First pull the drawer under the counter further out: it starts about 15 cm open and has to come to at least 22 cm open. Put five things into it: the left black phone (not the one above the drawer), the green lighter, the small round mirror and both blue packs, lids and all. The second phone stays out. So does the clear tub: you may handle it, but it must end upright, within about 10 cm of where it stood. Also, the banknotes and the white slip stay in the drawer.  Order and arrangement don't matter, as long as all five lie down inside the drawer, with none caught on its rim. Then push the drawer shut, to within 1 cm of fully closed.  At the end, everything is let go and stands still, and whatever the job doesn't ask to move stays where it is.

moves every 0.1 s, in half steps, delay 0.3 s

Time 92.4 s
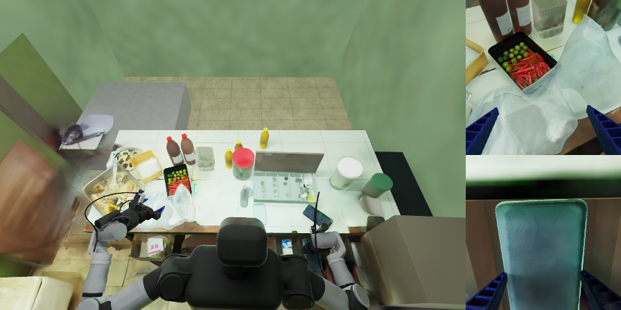C554 R611853324500600507600500499082e611762262 L400769369535559573591497459103e382732254

hold
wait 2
R500454496
R500408492
R504430498
R500478498
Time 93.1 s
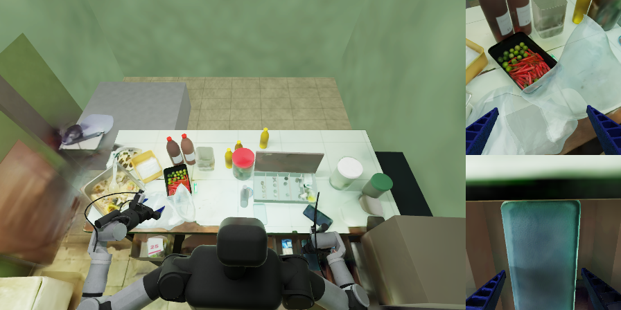C554 R611852324500600507600500499087e611762262 L400769369535559573591497459103e382732254

R498500496
hold
hold
L524474533498484500460
L548446563496468498460
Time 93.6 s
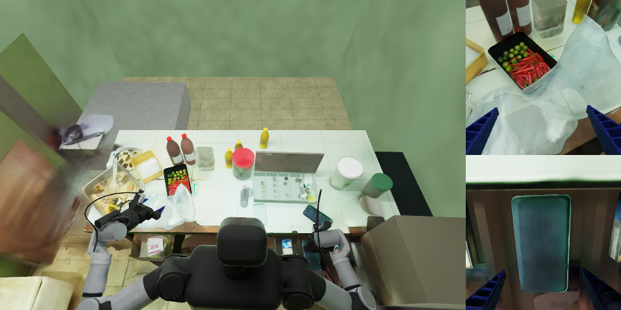C554 R611842324501600508600499500087e614756260 L400769369535559573591497459103e381731255

L547456543498484502460
L523484513500496502460e495478516
L502500502500500500460
L500500500500500500462
L500500500500500500478
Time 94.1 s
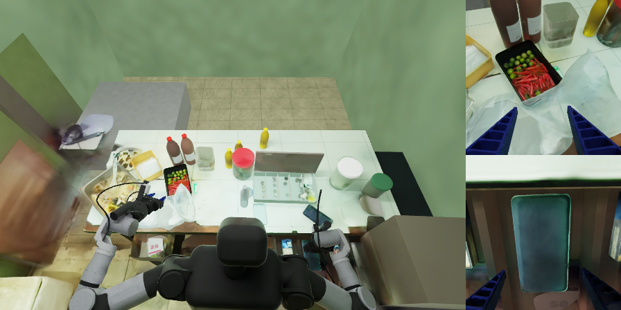C554 R611842324501600507600499499087e614756260 L406762377525560576596496472052e379722261

L500500500500500500493
hold
hold
hold
L498500502e500502500
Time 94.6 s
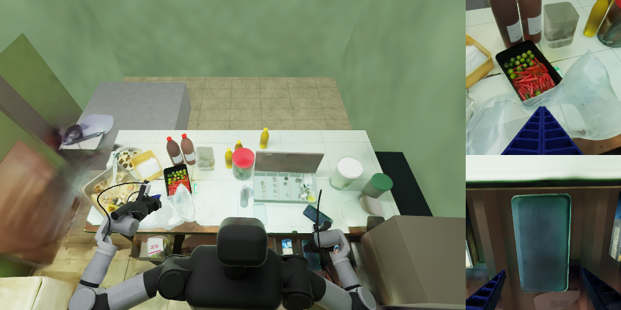C554 R611842324501600507600500499087e614756260 L406762377525560576596496472003e379723261

L492498502502498502500e500510500
L482498505502496502500e500522500
L477498509504494500500e500536502
L469498514506490500500e500548506
L467502516506488500500e501558510
L471504522506490498500e501566520
L474508528506490496500e504572530
L480512533504488494500e508578540
